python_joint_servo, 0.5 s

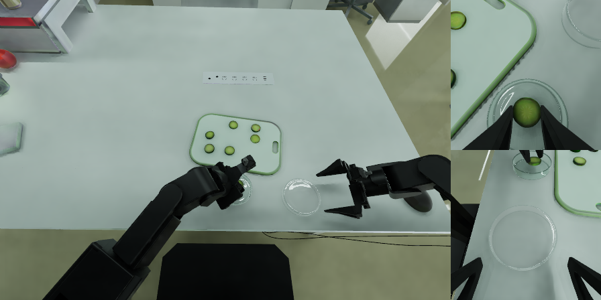R joints -10 52 32 -83 -1 66 -17, 391 -260 46, 1 79 -62, 100 -1 0, 98. L joints 1 -10 -33 100 10 -26 -59, 412 -19 37, 31 -51 -80, -86 -50 -2, 31. Torso joints 40. Base. Camera 218 22 577, 49 -1 -87, 1 -100 2
right.servo_j([-0.179, 0.910, 0.555, -1.453, -0.013, 1.156, -0.289])
right.gripper.move(0.098)
left.servo_j([0.014, -0.172, -0.577, 1.748, 0.179, -0.448, -1.029])
left.gripper.move(0.031)
torso.move(0.040)
base.move(0.000, 0.000, 0.000)

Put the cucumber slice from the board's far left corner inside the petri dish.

right.gripper.move(0.100)
left.servo_j([0.012, -0.174, -0.580, 1.722, 0.171, -0.452, -1.009])
left.gripper.move(0.045)
